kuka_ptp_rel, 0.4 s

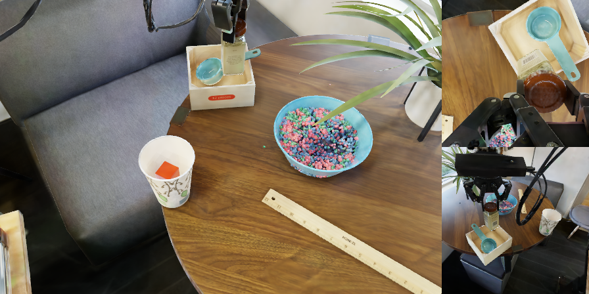R joints 22 27 4 -69 -3 96 70, 634 288 172, -1 0 -100, 71 71 -1, 46. Camera 394 -283 639, 21 56 -80, 94 -35 0

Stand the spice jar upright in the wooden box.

PTP_REL {A1 0.00, A2 0.71, A3 -0.06, A4 -3.87, A5 -0.06, A6 4.52, A7 0.18}
GRIP(6.9)
